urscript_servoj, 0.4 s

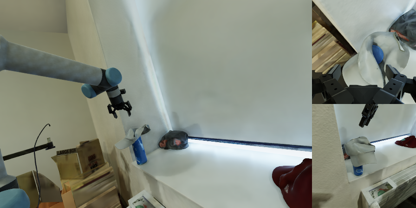R joints -179 -90 103 -125 -72 -24, 560 221 349, 35 31 -88, 50 -86 -11, 85. Camera 30 -474 369, 79 61 0, 58 -77 -27
servoj([-3.1233, -1.5636, 1.7946, -2.1786, -1.2570, -0.4181])
rq_move(0)

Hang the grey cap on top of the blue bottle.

halt
